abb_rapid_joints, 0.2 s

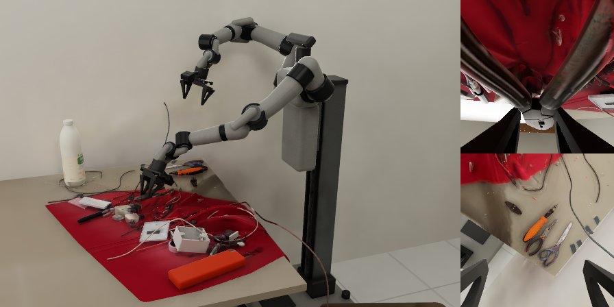R joints -106 53 -82 -104 106 68 11, 401 -151 360, 31 3 -95, 60 -78 17, 89. L joints -46 -6 -41 -42 -95 -8 -62, 658 72 68, 52 35 -78, -59 80 -3, 30. Camera 919 1698 820, -32 -88 -34, -94 34 0
T_ROB_R: MoveAbsJ [-105.6,53.0,-81.6,-103.9,106.0,68.2,10.8], vmax, fine, tool0;
T_ROB_R: g_MoveTo 89.2;
T_ROB_L: MoveAbsJ [-45.9,-5.6,-41.3,-41.8,-95.5,-7.6,-61.5], vmax, fine, tool0;
T_ROB_L: g_MoveTo 30.1;

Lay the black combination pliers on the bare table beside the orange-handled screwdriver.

T_ROB_L: MoveAbsJ [-46.1,-5.9,-40.8,-41.3,-95.7,-8.0,-61.4], vmax, fine, tool0;
T_ROB_L: g_MoveTo 0.0;
